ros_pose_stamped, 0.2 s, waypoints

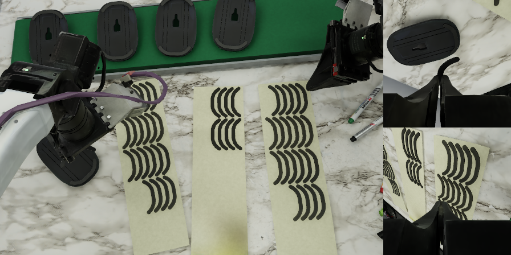R 408 -137 95, 16 63 -76, 10 -77 -63, 0. L 265 288 113, 10 6 -99, -78 -61 -12, 5. Camera 4 0 852, 38 10 -92, 4 -99 -9
right_pose: {position: {x: 0.4082, y: -0.1367, z: 0.0946}, orientation: {x: -0.937, y: -0.022, z: -0.093, w: 0.336}}
right_gripper: {position: 0.0000}
left_pose: {position: {x: 0.2646, y: 0.2882, z: 0.1132}, orientation: {x: -0.897, y: 0.437, z: -0.032, w: 0.051}}
left_gripper: {position: 0.0051}

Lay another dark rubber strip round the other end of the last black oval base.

right_pose: {position: {x: 0.4084, y: -0.1367, z: 0.0944}, orientation: {x: -0.937, y: -0.022, z: -0.093, w: 0.336}}
left_pose: {position: {x: 0.2977, y: 0.3355, z: 0.1153}, orientation: {x: -0.936, y: 0.328, z: -0.049, w: 0.121}}
left_gripper: {position: 0.0000}
